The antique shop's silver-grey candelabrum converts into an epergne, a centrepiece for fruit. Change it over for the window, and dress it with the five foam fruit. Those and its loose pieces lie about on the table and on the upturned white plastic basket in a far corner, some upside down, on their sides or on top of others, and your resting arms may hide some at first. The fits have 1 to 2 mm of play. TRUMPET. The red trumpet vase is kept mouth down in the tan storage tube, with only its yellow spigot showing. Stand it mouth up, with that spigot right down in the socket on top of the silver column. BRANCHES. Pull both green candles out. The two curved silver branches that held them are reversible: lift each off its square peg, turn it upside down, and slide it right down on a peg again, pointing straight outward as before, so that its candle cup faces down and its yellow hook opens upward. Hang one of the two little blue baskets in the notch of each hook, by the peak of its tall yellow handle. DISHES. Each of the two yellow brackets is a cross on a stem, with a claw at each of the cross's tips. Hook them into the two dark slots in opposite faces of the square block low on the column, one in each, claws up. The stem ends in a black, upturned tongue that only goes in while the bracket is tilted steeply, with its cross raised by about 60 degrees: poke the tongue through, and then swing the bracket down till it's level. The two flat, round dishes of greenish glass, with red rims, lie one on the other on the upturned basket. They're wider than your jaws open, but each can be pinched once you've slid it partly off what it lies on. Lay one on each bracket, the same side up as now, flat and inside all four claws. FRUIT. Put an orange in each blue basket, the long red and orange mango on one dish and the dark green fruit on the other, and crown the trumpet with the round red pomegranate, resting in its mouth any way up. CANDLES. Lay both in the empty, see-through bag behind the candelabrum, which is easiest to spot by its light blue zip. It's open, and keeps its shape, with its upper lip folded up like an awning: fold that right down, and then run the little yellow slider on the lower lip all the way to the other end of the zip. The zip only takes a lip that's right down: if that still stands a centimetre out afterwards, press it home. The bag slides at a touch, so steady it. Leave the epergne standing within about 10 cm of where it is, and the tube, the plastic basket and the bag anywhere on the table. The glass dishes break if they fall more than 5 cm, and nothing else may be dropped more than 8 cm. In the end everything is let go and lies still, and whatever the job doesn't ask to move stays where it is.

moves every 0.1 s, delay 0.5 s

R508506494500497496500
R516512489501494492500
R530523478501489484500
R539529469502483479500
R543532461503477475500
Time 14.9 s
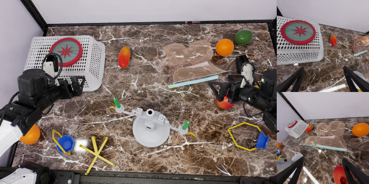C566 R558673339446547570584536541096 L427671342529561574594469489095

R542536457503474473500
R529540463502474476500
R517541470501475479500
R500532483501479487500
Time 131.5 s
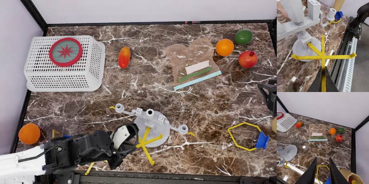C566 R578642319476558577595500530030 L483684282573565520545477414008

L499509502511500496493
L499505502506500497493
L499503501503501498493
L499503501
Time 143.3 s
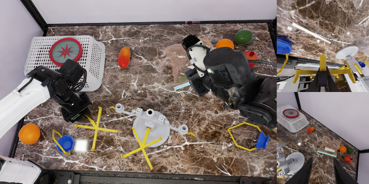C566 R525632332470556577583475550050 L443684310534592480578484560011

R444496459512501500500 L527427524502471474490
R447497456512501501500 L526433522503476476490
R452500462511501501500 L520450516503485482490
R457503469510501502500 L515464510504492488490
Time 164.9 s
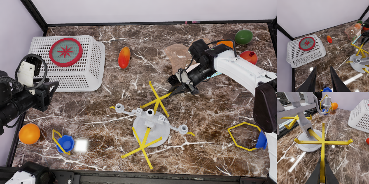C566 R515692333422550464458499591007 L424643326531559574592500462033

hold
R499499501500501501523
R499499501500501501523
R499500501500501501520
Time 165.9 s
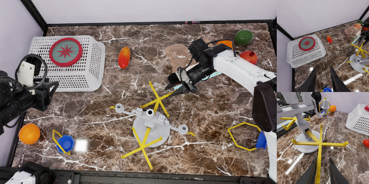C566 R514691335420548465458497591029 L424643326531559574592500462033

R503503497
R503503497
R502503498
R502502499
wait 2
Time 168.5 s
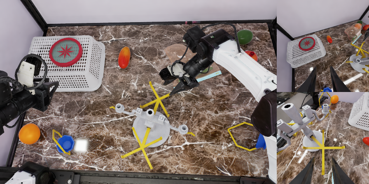C566 R511676331434568468462507592042 L424643326531559574592500462033

R454477467501536501500
R461492471500530502500
R465501478500526503500
R472505497502520505500
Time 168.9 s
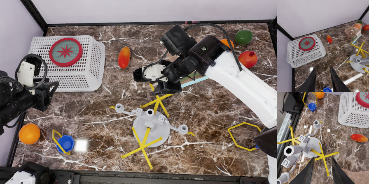C566 R497663326442581496492499600042 L424643326531559574592500462033

R477510510502514505500
R483507517503510505500
R485503517503507505500
R487502514503505504500
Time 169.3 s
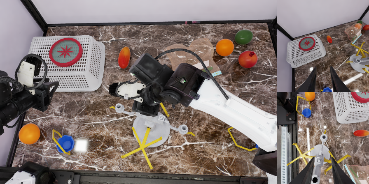C566 R484661311449585510518499598042 L424643326531559574592500462033

R489501513503504504500
R489501512504503504500
R489500512504503504500
R490501510503502503500
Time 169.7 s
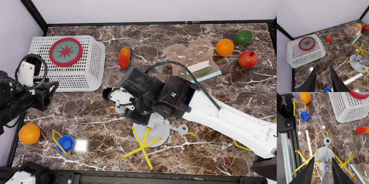C566 R480663309450585516529499596042 L424643326531559574592500462033

R493502508502502502500
R496500505
R498496503
R500495501
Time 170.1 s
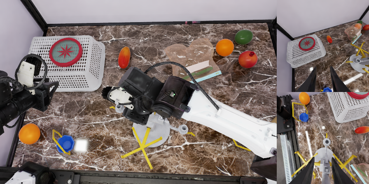C566 R479663310449585517530499595042 L424643326531559574592500462033

R501496500
R501496500
R501496500
R501496500
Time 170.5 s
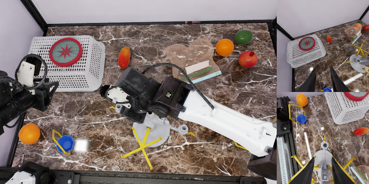C566 R477664312449584519532498595042 L424643326531559574592500462033

R501496499
R501496499
R501497499
R501497499
R501497499
R501497499
R501497499
R501497499
R501497499
R501497499
R498501501
R496504503499501499500
R490513506499502499500
R485523509499503498500
R482541510498503496500
R479550510497502495500
R480543508498502497500
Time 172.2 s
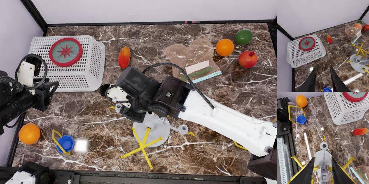C566 R477664312448583520533498594042 L424643326531559574592500462033

R481530507
R486517505
R488511504
R490510503
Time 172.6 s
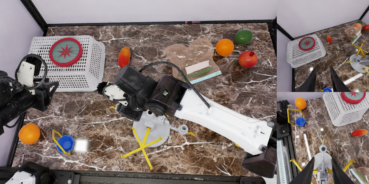C566 R474666314449583521534498594042 L424643326531559574592500462033

R491511502
R492513501
R492513501
R493512501
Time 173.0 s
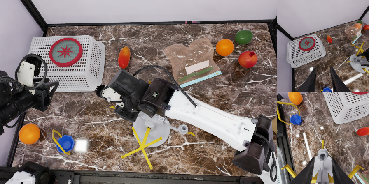C566 R471673316451585520536499593042 L424643326531559574592500462033

R496509501
R498503500
R499498500
R500497500
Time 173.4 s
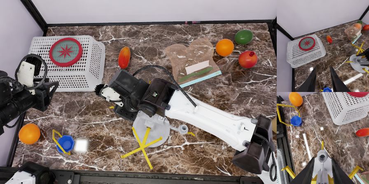C566 R471673316450584521536498593042 L424643326531559574592500462033

R501498499
R501498499
R501498499
R501498499
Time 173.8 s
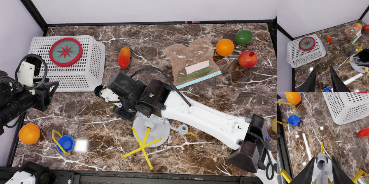C566 R469677317451585521536499593042 L424643326531559574592500462033

R501498499
R501498499
R501498499
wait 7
R501499499500499500460
R501499499500499500460
R501499499500499500476
R501499500500500500480
R501499500500500500480
R501499500500500500480
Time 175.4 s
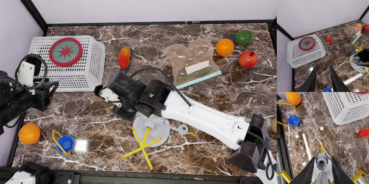C566 R469676317451584521536498593033 L424643326531559574592500462033

hold
hold
hold
hold
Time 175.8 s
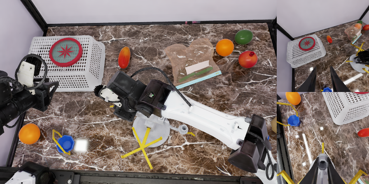C566 R469676317451584521536498593020 L424643326531559574592500462033

R500493500501500501490
R499488500
R499483500
R499478500
R500479500
R500485500
R501493499
R501501499498500495490
R500515499497500493490
R499525500496500492490
R500530499496500492490
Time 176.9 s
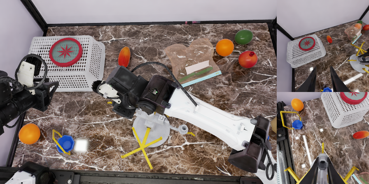C566 R469667317447582523537498593020 L424643326531559574592500462033

R500528499497500493490
R498523500498500495490
R497522501498500496490
R497521501498500496490
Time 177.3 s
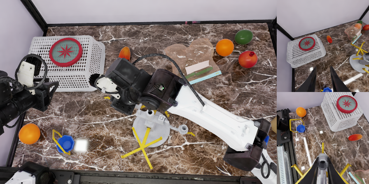C566 R469658317445580524537497593020 L424643326531559574592500462033

R498518500498500496490
R499511500
hold
R499490500
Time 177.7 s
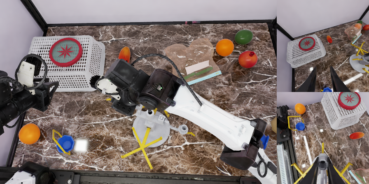C566 R470660317448582522536498593020 L424643326531559574592500462033

R499487500502500503490
R499491500
R500495500
R500496500
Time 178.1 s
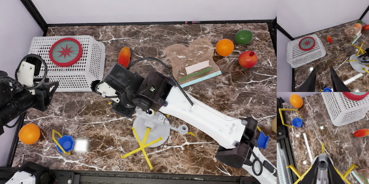C566 R469668317453586520536499593020 L424643326531559574592500462033

R500496500
R500496500
R500496500
R500496499
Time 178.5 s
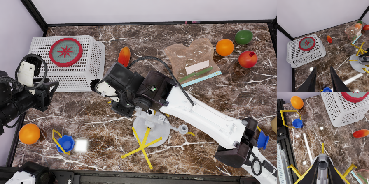C566 R469667317452585520536498593020 L424643326531559574592500462033

R500496499
R499496499
R499494500
R499495500
R499495501
R499495501
R495487505503495506490 L505494502496500494500
R491481508506491510490 L510488503492500488500
R486467514512483517490 L519476505486499477500
R481455518518477524490 L527464506482498467500
R481446523523473528490 L533459504478498459500
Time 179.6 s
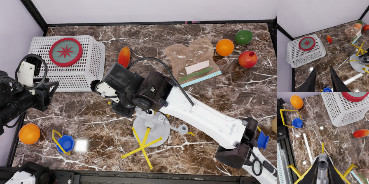C566 R469667317452585521536498593020 L424643326531559574592500462033

R482441525528472530490 L536460501474499456500
R486439520532472530490 L537458497473499454500
R489440514535472529490 L539458497472500453500
R496442507538473527490 L539458496471500453500
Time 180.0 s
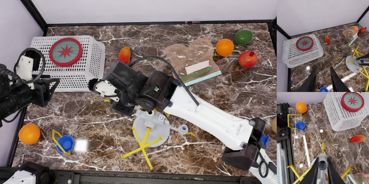C566 R467661317443579522529494596020 L426639328535561571592488464033

R502440504540475527490 L539456497471500453500
R510442501542477526490 L538453498471500452500
R515443498543479525490 L537449500473500452500
R518446497545481524490 L541450504477501455500
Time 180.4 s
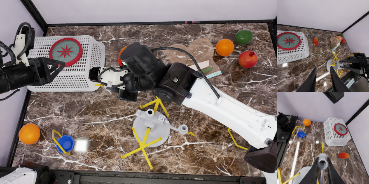C566 R466645324421557523510475596020 L435628333555558559582448474033

R518451497546483523490 L544451508480501459500
R513460506547485522490 L542464508486502470500
R507468516547487520490 L535480508491503481500
R502480521541490516490 L521490506495502489500
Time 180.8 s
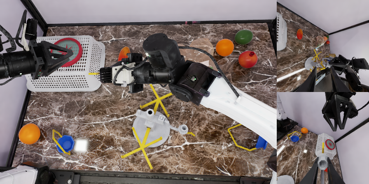C566 R468629325407530520500444583020 L445619334575547547554416498033

R497495523535492512490 L511494503498501494500
R493508518522494506490 L505495501499500496500
R493513512513495503490 L504496499
R494513507507497500490 L504497498
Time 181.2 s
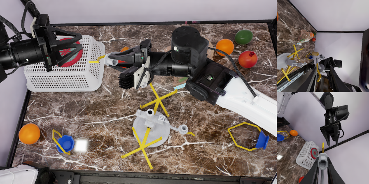C566 R474612325401502514505415552020 L457609337587528542523404516033

R495512507504498500490 L504498498
R495515510 L503498498
R495516510 L501498499
R495516510
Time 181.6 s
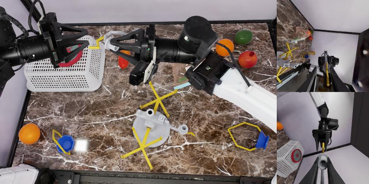C566 R475606330401487506514404523020 L460607338588524541517403519033

R496514509
R498507505
hold
R501497499
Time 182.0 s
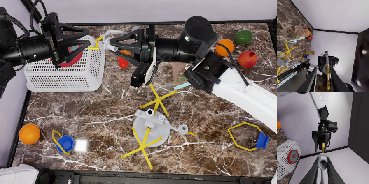C566 R475605329401485503515403518020 L461607338589523540516403520033

R501497499
hold
hold
L503501501
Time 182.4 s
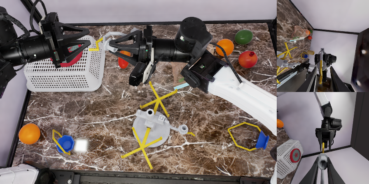C566 R474610332401487503513403519020 L461607338589523540516403520033

L507503502501501499500
L515507506
L521509511501501498500
L525508515
L527508520
L522508520
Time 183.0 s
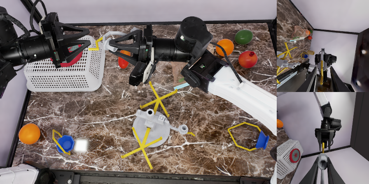C566 R474609332401487503513403519020 L461607338589523540516403519033

L516505517
L508499512501497499500
L503495508502498499500
L501494506
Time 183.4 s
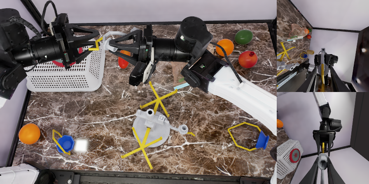C566 R474609332401487503513403519020 L468609338590521538515403518033

L501495505
L501496504
L501496504
L501496504
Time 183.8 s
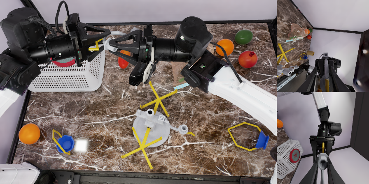C566 R474609332401487503513403519020 L473613342590522538516403519033

L501496503
L500495502
L500495500
L500496499
hold
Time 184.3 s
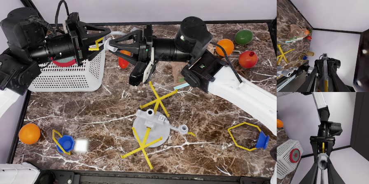C566 R474609332401487503513403519020 L473612342589522539515403519033

hold
L500500500500500500467
L500500500500500500467
L500500500500500500482
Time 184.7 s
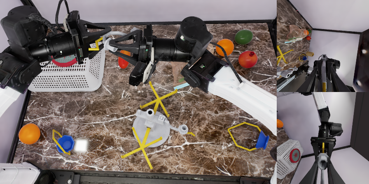C566 R474609332401487503513403519020 L473611343589521539515403518033

L500500500500500500492
L500500500500500500492
L500500500500500500492
hold
